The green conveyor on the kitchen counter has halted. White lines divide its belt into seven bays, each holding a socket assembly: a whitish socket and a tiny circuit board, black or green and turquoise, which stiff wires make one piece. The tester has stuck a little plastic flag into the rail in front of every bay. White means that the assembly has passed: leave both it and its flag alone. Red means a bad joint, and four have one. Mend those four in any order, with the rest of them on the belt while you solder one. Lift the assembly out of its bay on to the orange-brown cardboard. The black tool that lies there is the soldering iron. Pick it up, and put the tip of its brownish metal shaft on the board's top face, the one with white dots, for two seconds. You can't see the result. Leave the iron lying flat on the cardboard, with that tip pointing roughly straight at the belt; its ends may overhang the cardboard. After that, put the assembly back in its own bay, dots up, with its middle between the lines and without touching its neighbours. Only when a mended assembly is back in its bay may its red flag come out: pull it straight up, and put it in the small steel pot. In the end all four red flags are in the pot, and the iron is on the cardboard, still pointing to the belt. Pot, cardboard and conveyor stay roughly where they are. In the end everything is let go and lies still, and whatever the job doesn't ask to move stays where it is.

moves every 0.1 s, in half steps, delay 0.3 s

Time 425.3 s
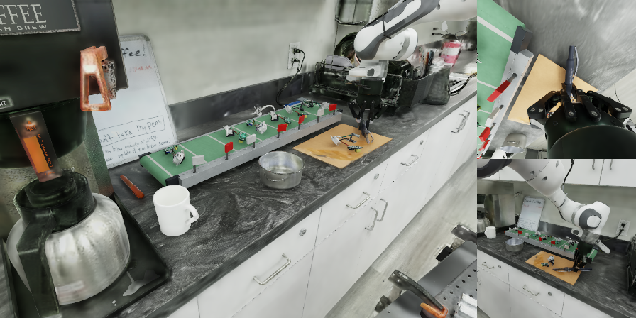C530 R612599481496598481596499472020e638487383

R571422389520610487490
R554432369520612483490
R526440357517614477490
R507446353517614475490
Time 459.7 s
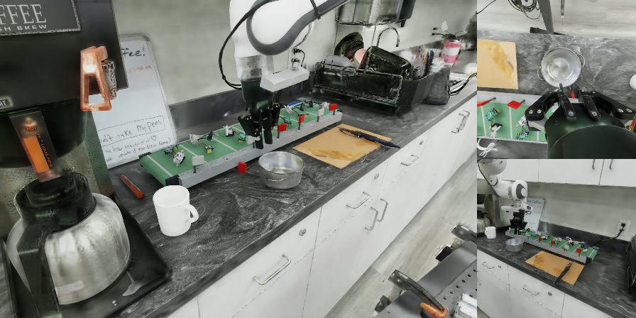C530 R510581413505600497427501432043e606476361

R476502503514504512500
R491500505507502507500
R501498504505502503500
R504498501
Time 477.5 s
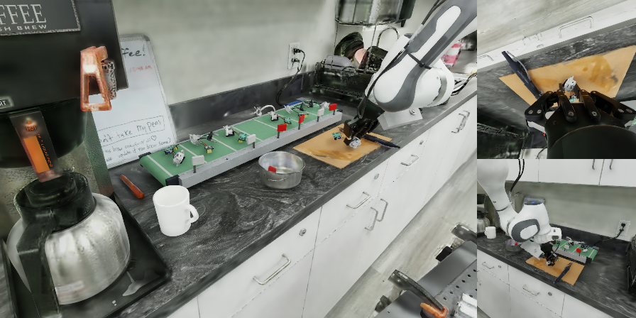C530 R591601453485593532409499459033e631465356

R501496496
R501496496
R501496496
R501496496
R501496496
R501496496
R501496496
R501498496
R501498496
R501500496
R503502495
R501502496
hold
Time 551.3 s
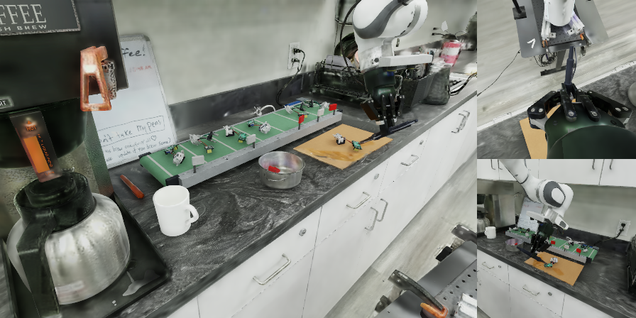C530 R603579424517586453405501468020e633465356

R541506615555464528490
R551548626557460532490
R553572630558458534490
R547596629551460533490
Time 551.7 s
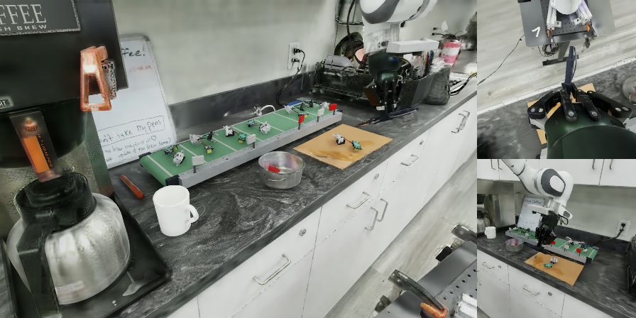C530 R605572437512596473409500459020e634463351

R534612624547464534490
R517622590532474528490
R505626560519480521490
R495604535508488515490
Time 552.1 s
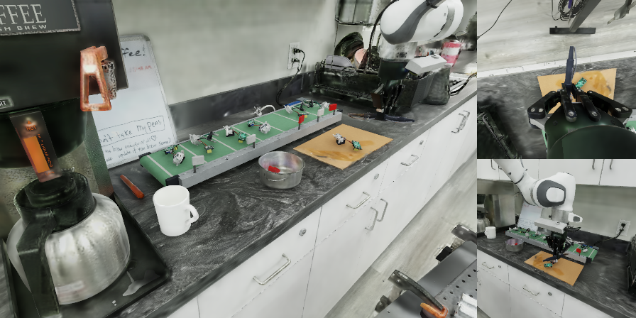C530 R614586457498600506419502441020e637463353

R487578524503492510490
R487542520503496508490
R491518520503496506490
R493504519
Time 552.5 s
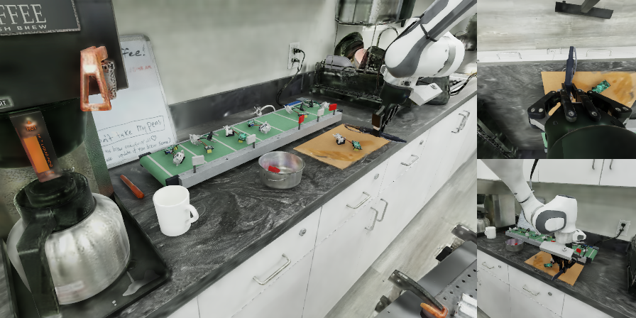C530 R615602461492599511423501437020e640467360

R494500517
R494500515
R494500515
R494500515
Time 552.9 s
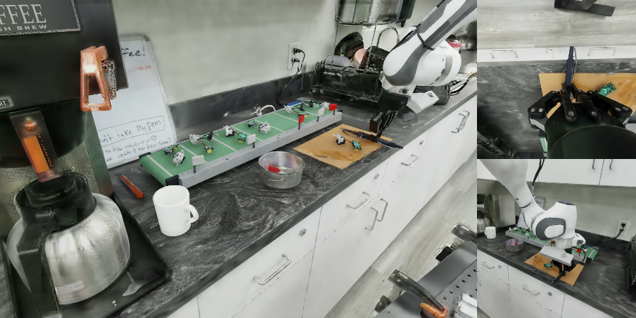C530 R615603461491599512423501437020e641469363

R496500513
R495502509
R497504505
R498504502
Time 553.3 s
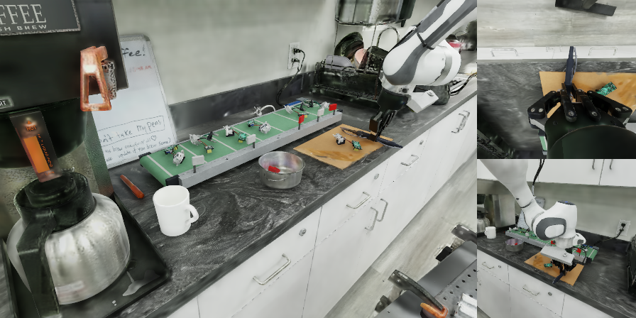C530 R614602463490599513424501435020e641469363

hold
hold
hold
R499498496
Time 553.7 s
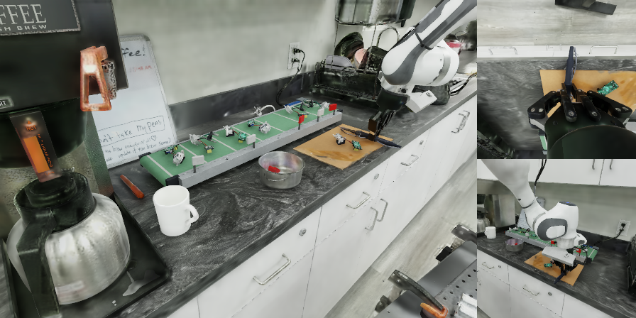C530 R614603464489599513424500435020e641470364

R499498496
R499498496
R501498496
R501498496
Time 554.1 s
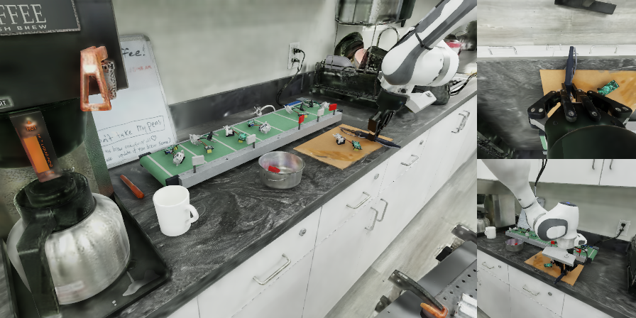C530 R614603464489599513424500435020e641470364

R501498496
R501498496
R501498496
R501498496
R501498496
R501498496
R502498498498500498526
R502496498500500498526
R502496500500500500526
R500496500500500500517
R500498498500500500508
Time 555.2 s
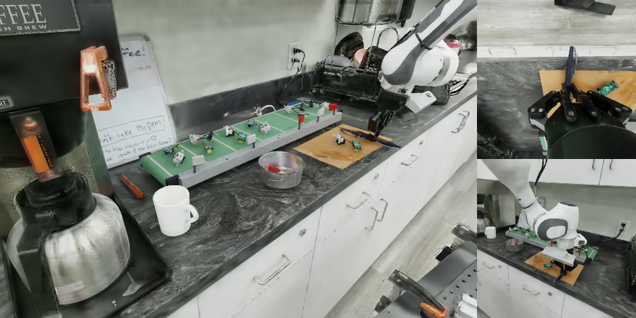C530 R614603463489599512424499435029e641470364

hold
R500476498
R500452498
R475422496507506505509
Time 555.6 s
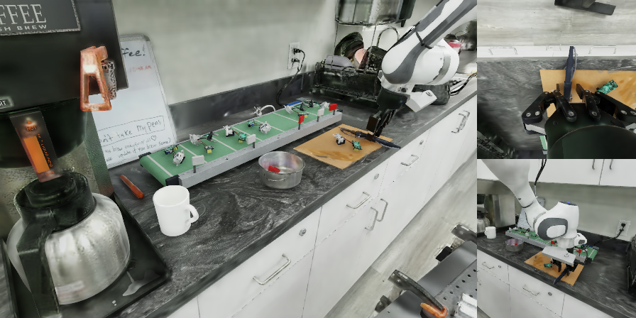C530 R614602463489599512424500435046e641469363

R451400495514512510509
R409420487525522517506
R379452475533530521500
R377486472535534519500
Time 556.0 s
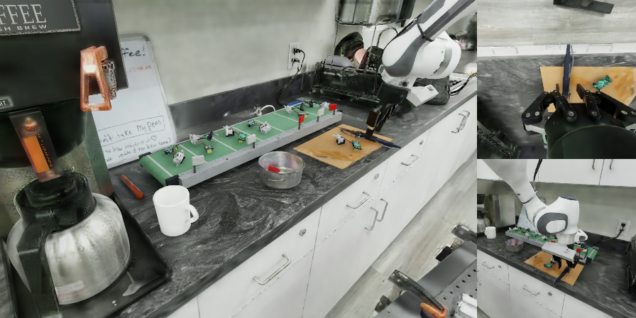C530 R611594464487598515422499438056e640467359

R384510468531532518500
R414516476524526513500
R439514487518520510500
R472508500513512504500
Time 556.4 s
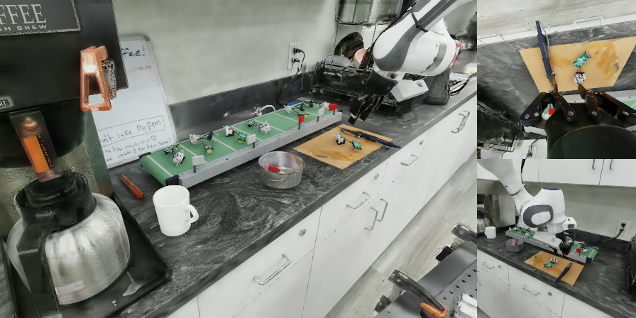C530 R590588461480592533414499449055e634463353

R489504506508508503500
R499504510506504501500
R501504508504504501500
R499504508
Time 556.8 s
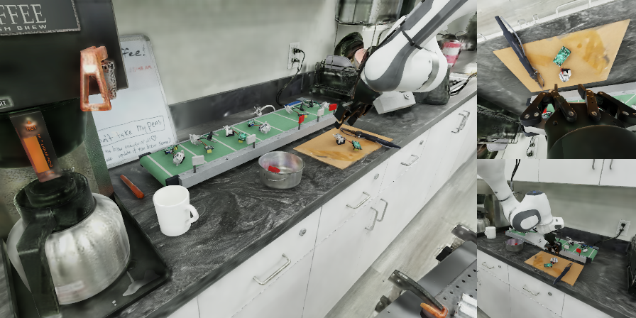C530 R584589459479590538411499454055e631463352

R497504507
R497506505
R496508503
R496508503
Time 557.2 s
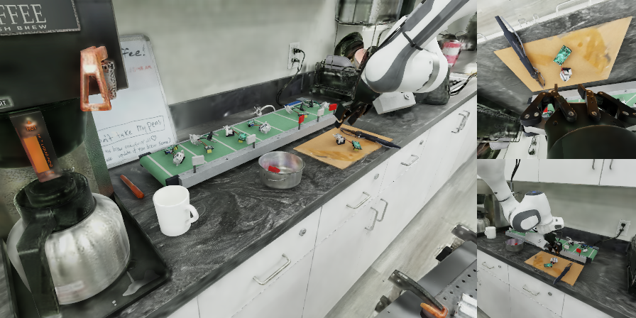C530 R585589460479590539411499455055e631464352

R496506503
hold
hold
hold
